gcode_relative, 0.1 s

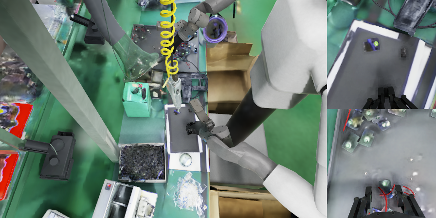R 409 -315 28, 57 7 -82, 13 -99 1, 38. L 270 80 16, 33 -53 -78, -85 -52 -1, 7. Camera 364 460 893, 3 -46 -89, -100 -7 0

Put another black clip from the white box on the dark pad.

T1 G91 G1 X0.0 Y0.0 Z0.0 A0.0 B0.0 C0.0 S38.5
T2 G91 G1 X0.1 Y-0.7 Z0.1 A0.0 B0.0 C0.0 S22.5
